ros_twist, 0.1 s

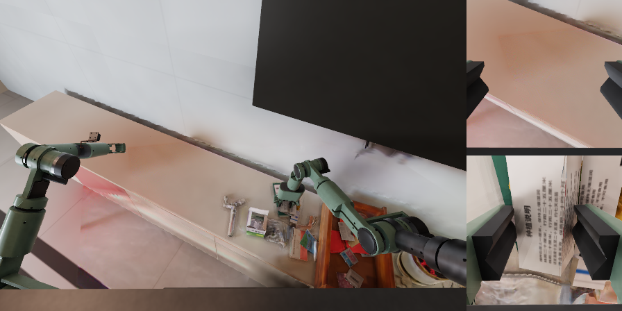R 620 -262 53, 15 -6 -99, -15 -99 4, 40. L 670 438 391, 72 -2 -69, 0 -100 2, 75. Base. Camera 103 0 1000, 66 -1 -75, -1 -100 1

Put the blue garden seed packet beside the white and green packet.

right_twist: {linear: {x: -0.003, y: -0.001, z: -0.024}, angular: {x: 0.00, y: 0.00, z: 0.00}}
right_gripper: {position: 0.029}
left_twist: {linear: {x: 0.000, y: 0.000, z: 0.000}, angular: {x: 0.00, y: 0.00, z: 0.00}}
left_gripper: {position: 0.075}
cmd_vel: {linear: {x: 0.000, y: 0.000}, angular: {z: 0.00}}
